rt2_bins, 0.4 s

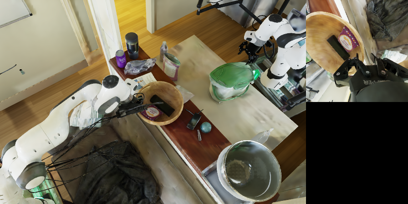R 749 80 458, 28 0 -96, -88 39 -26, 50. Camera 493 -443 1498, 30 41 -86, 81 -59 0

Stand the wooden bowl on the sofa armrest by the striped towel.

0 128 128 128 128 128 128 108
